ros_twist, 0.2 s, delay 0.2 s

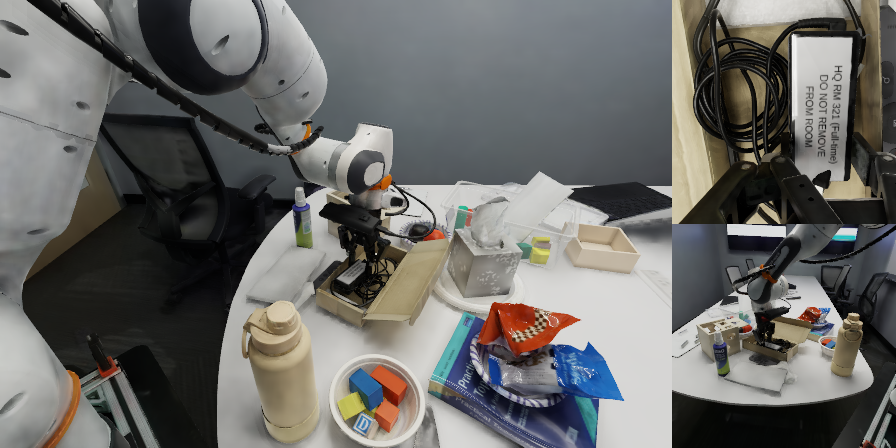R 598 94 55, -15 -2 -99, -15 99 0, 46. Camera 113 -340 587, 58 62 -53, 72 -70 -3

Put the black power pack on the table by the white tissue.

twist: {linear: {x: 0.001, y: 0.001, z: -0.004}, angular: {x: 0.00, y: 0.00, z: 0.00}}
gripper: {position: 0.005}
